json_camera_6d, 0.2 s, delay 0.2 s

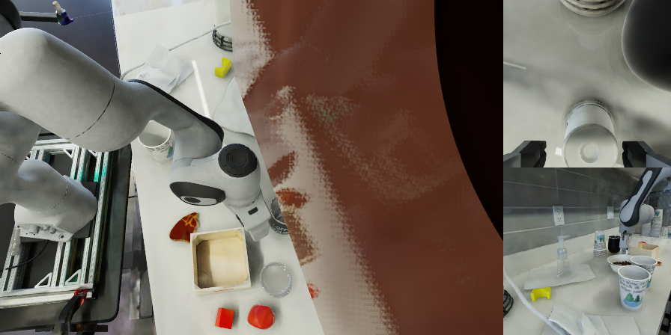R -26 109 836, 0 43 90, 50 78 -37, 56. Camera 844, 0 -45 -89
{"arm": {"position": [-0.026, 0.109, 0.836], "rotation": [0.865, -0.451, 0.219, 0.501, 0.780, -0.374], "gripper": 0.056}}

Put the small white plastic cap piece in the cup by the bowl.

{"arm": {"position": [-0.019, 0.111, 0.835], "rotation": [0.870, -0.438, 0.227, 0.494, 0.777, -0.390], "gripper": 0.041}}
